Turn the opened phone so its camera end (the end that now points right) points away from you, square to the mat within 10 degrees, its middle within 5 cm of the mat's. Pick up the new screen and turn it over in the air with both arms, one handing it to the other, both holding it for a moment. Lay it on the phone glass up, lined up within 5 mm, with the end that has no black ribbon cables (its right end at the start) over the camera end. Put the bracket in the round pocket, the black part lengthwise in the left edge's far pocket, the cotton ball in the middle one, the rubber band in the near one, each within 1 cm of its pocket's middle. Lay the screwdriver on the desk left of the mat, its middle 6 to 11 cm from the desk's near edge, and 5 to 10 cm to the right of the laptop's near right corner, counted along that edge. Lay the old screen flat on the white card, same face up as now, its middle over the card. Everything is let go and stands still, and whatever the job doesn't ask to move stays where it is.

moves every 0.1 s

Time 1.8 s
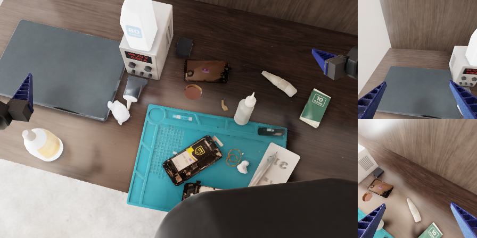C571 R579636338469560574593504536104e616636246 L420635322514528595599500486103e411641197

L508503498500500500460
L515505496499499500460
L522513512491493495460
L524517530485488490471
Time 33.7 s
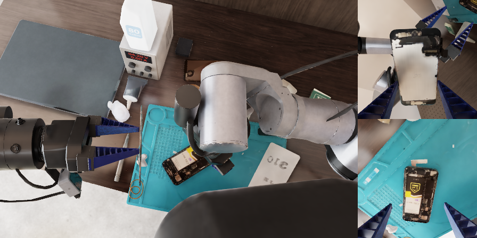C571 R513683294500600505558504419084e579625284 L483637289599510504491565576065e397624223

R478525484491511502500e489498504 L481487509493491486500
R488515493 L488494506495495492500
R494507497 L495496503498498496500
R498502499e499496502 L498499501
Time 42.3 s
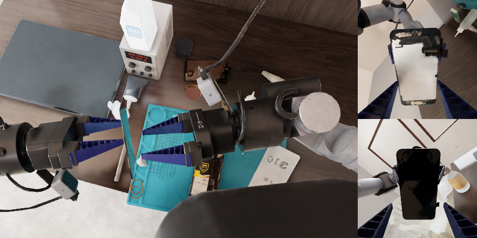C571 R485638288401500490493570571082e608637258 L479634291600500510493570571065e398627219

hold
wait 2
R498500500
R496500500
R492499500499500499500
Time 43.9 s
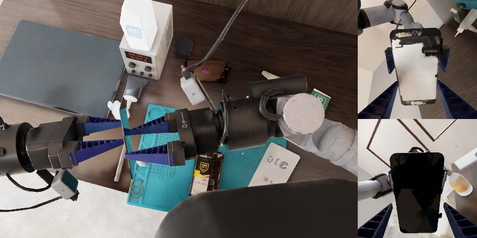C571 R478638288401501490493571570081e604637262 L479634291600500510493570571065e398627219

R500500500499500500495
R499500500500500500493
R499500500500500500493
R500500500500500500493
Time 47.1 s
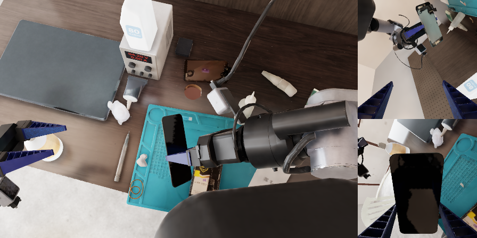C571 R502659288425565512565569533066e618604270 L451635288600499510493570571081e396622219

R523528507488520468500e467503533 L498499501
R521526490489516472500e463505532
R519526480490513475500
R521530475488512475500
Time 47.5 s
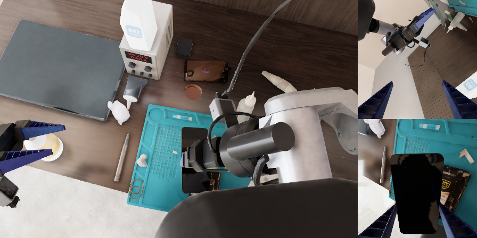C571 R511671284462592512592538503066e603606282 L451635288600499510493570571081e395622219

R522530477488512476500
R517529486490512477500
R510528493490511479500
R505526499493508485500
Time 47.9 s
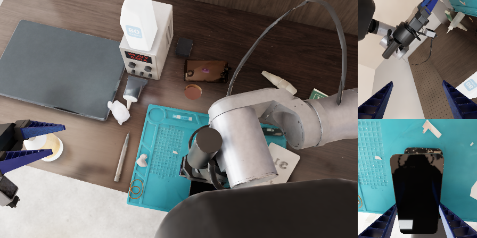C571 R517683278493600502598507483066e587610289 L451635288600500510493570571081e395621219

R503524501496505490500
R502518500498502495500
R501513500
R501507500
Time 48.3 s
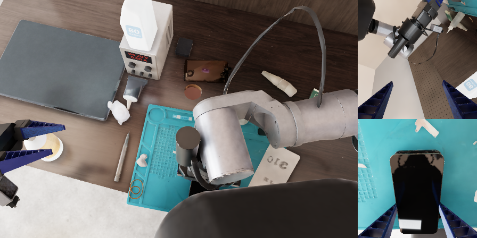C571 R518690278500600499598500480066e582613289 L451635288600500510493570571081e395621219

R501503499
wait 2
R500502500
R500504499
R500505499
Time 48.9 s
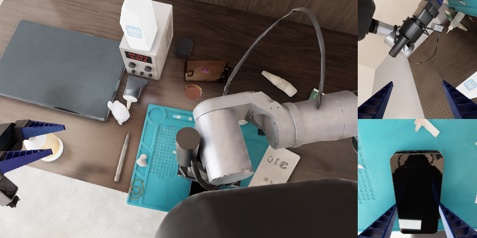C571 R518691278500600499598500480066e582614289 L451635288600500510493570571081e395621219

R500505499
R500504500
R500503500
hold
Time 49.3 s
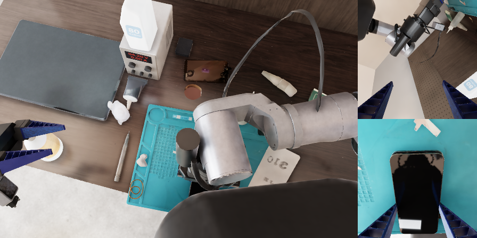C571 R518693278500600499598500480066e582615288 L451635288600500510493570571081e395621219

hold
hold
hold
R500501500500500500514
R500500500500500500512
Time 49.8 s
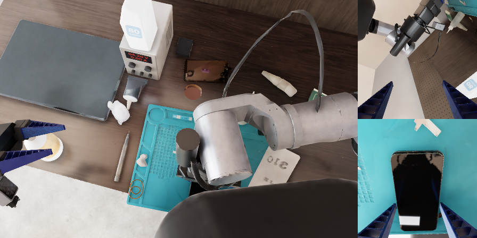C571 R518693278500600499598500480074e582614289 L451635288600500510493570571081e395621219

R501493502500499500507
R502485505
R505483516501487501500
R507485522501475501500
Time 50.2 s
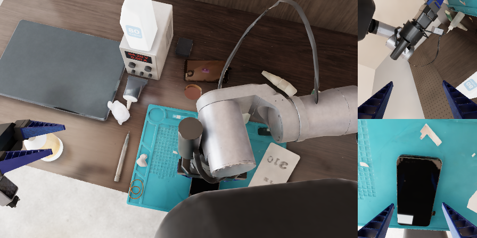C571 R519688282500600499600500495077e583611289 L451635288600500510493570571081e395621219

R509490528501473500500
R509494530501471500500
R510498531501470500500
R511500530501470500500
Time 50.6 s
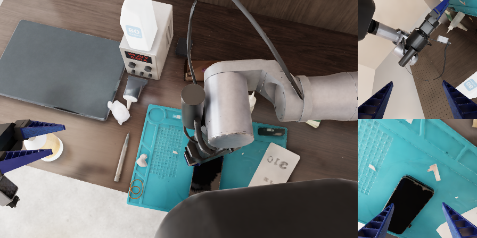C571 R523686293500600499591501541077e584606290 L451635288600500510493570571081e395621219

R511503528501475500500
R509504525501479500500
R507507518500489500500
R505509514
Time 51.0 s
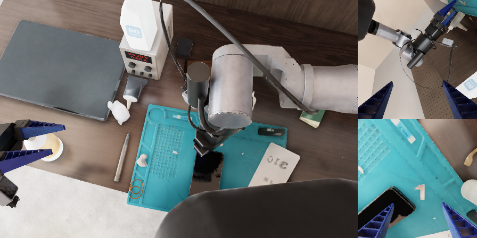C571 R526689302499600500578501562077e585605291 L451635288600500510493570571081e395621219

R504506507
R501502501
hold
hold
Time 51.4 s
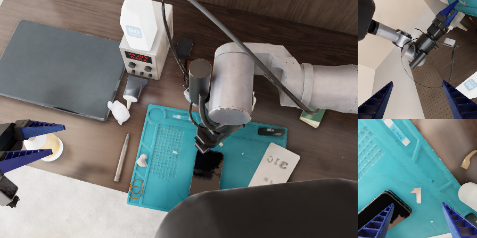C571 R527690303499600500578501562077e585606290 L451635288600500510493570571081e395621219

R500500500500500500460
R500500500500500500460
R500500500500500500460
R500500500500500500473
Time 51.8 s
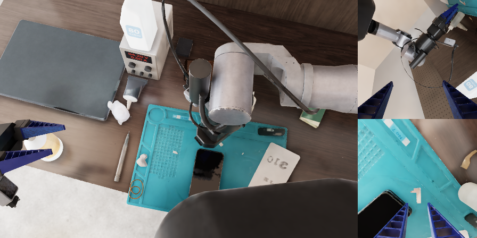C571 R527690303499600500578501562027e585606290 L451635288600500510493570571081e395621219

R500500500500500500486
R500500500500500500495
hold
hold
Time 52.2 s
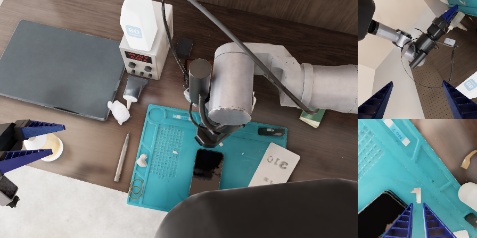C571 R527690303499600500578501562018e585606290 L451634288600500510493570571081e395621219

hold
R501502500
R501505500
R501505500
R501505500
R501505500
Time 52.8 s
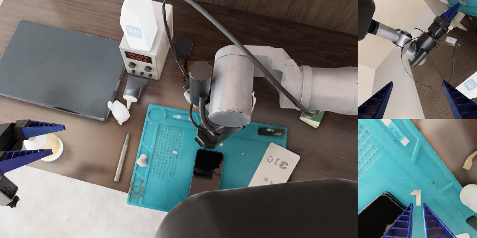C571 R527692303499600500578501562018e585607290 L451634288600500510493570571081e395621219

R501505500
R500505501
R500505501
R501505500
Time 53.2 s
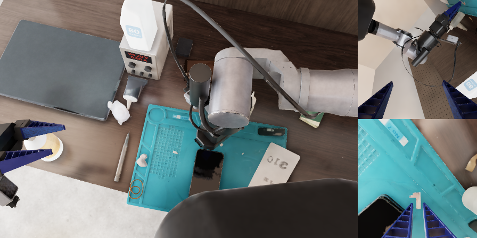C571 R527694303499600500578501562018e585608290 L451634288600500510493570571081e395621219

R501504500
R500504500
R500504500
R500500500
hold
R500499500
R500498500
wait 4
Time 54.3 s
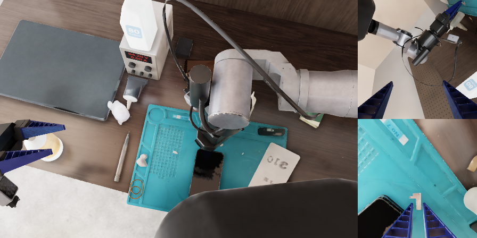C571 R527694303499600500578501562018e585608290 L451634288600500510493570571081e395621219

R501499501500500500483
R500500500500500500483
R500500500500500500495
R500500500500500500495
R500500500500500500495
hold
R498493501500501500504
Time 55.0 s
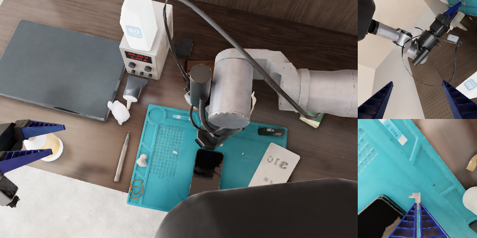C571 R527694303500600499579501562006e584608290 L451634288600500510493570571081e395621219

R495485502
R489480505500513500500
R484480507500526500500
R479484511501530500500
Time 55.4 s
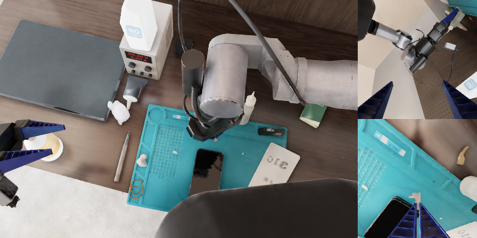C571 R522686305500600500592500540006e581605291 L451634288600500510493570571081e395621219

R475488513501531500500
R473492513500532501500
R473494514500533501500
R473497513500533500500
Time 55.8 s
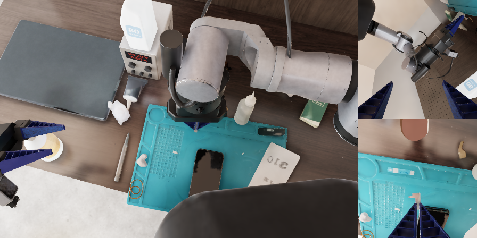C571 R511683310499600500600501492006e571605293 L451634288600500510493570571081e395621219

R473498513500532500500
R474501514500532500500
R473502515500533500500
R473505514500533500500
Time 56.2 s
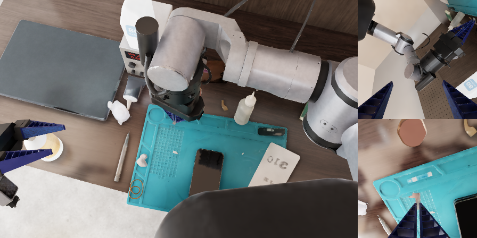C571 R499684315500600500584500446006e560606292 L451634288600500510493570571081e395621219

R473507514501533500500
R477511512501530500500
R481513511500527500500
R487516508500521500500
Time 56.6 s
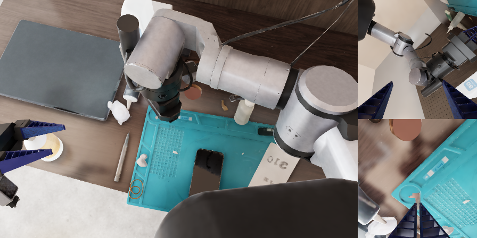C571 R490688319500600501554501416006e549608290 L451634288600500510493570571081e395621219

R491516506500516500500
R496515503500508500500
R499514502
R500509502
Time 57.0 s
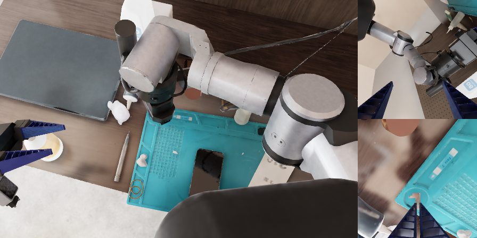C571 R487693321500600501545501411006e545610288 L451634288600500510493570571081e395621219

R501504501
hold
hold
hold
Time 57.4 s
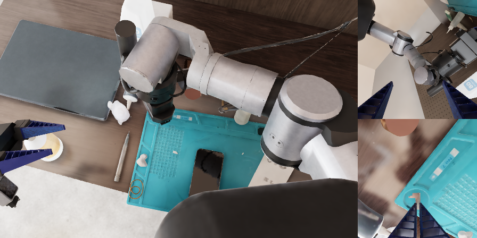C571 R487694321500600501545501411006e545610288 L451634288600500510493570571081e395621219

R501501500500500500525
R501501500500500500525
R505494498500500500516
R510488496
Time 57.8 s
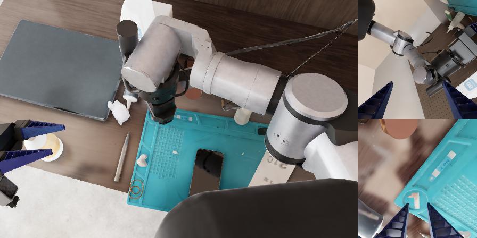C571 R489692321500600501545501411030e549610289 L451634288600500510493570571081e395621219

R527479490500504500500
R539473484499507500500
R550477480499506500500
R553483477500506501500
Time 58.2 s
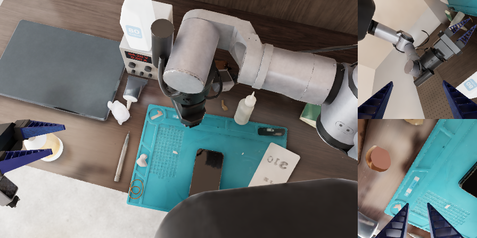C571 R507683315500600501535501406031e571607292 L451634288600500510493570571081e395621219

R558490476500507500500
R557492475500508500500
R559494476499508500500
R559494478499507501500
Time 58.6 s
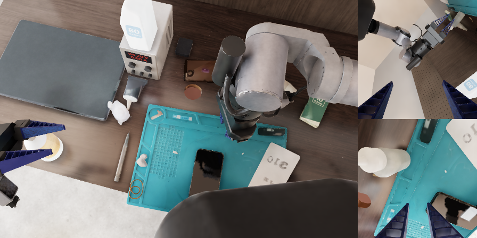C571 R533680307500600501523500403031e597605286 L451634288600500510493570571081e395621219

R559498486500512501500
R560501492500515500500
R550512505499518500500
R538520516499520500500e518509481
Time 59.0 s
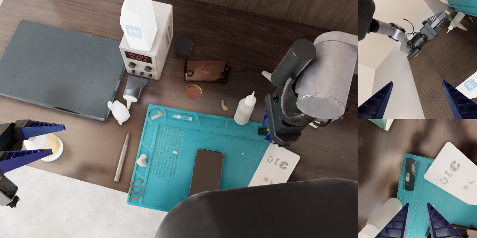C571 R555683307500600500501500400031e614602275 L451634288600500510493570571081e395621219

R523520514500512500500e507513489
R511516506500504500500
R502508502
R500503500
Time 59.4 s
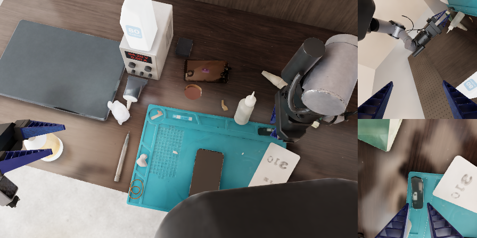C571 R560688309500600500494500400031e616605272 L451634288600500510493570571081e395621219

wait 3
R500502500
R500504500
R501506500500499500500
R500504500
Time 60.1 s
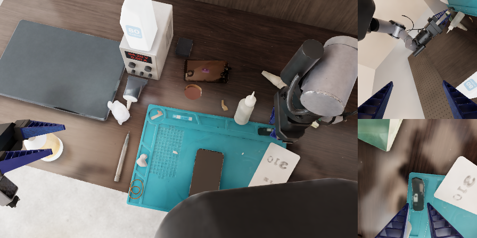C571 R560690310500600500494500400031e616606272 L451634288600500510493570571081e395621219

R500504500
R500505500
R501506499
R500504499
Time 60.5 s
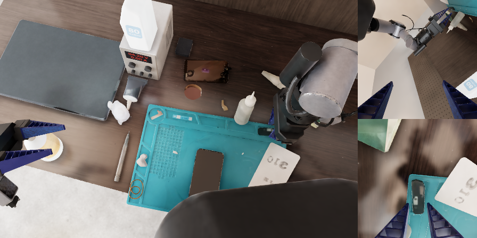C571 R560691310500600500495500400031e616607272 L451634288600500510493570571081e395621219

R500504500
R500505500
R500505499
R500504500
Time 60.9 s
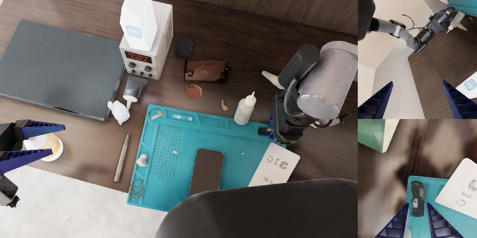C571 R560693310500600500495500400031e615607272 L451634288600500510493570571081e395621219

R500503500
R500503500
R500504499
R500504499
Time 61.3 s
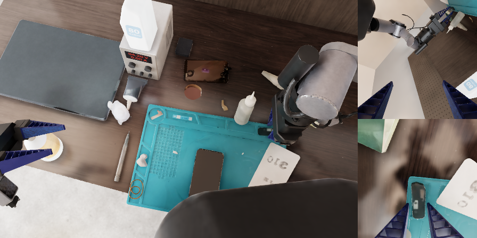C571 R560694310500600500495500400031e615608272 L451634288600500510493570571081e395621219

R500500500
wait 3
R500501500500500500495
R500501500500500500495
R500501500500500500494
R500501500500500500494
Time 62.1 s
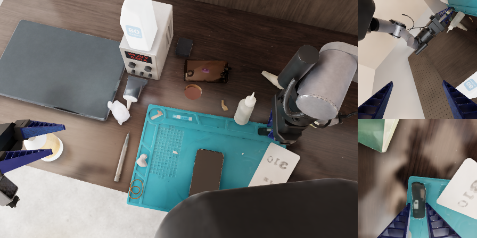C571 R560694310500600500494500400025e615608272 L451634288600500510493570571081e395621219

R500501500500500500494
R500500500500500500494
R500500499500500500494
R500501499500500500494
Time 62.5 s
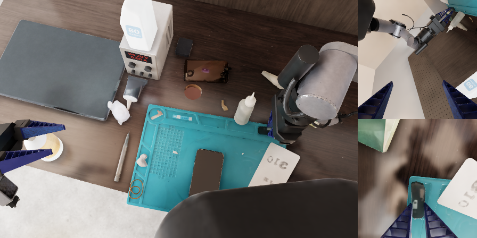C571 R560694310500600501495501400020e615608272 L451634288600500510493570571081e395621219

R500501499500500500495
R500492497500500500495
R500484496500500500507
R497468486500495500500
